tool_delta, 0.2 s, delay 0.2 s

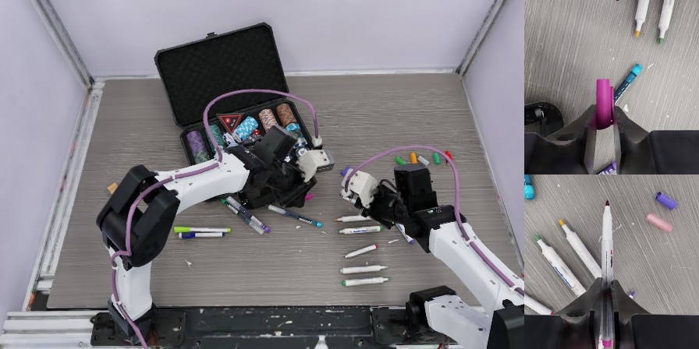R 223 871 414, -45 72 53, 47 -32 83, 9. L 66 878 441, 66 74 8, 28 -15 -95, 13. Camera 951, -3 86 50, 100 3 0

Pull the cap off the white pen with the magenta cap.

R454508479495496528491 L546484544516505495487
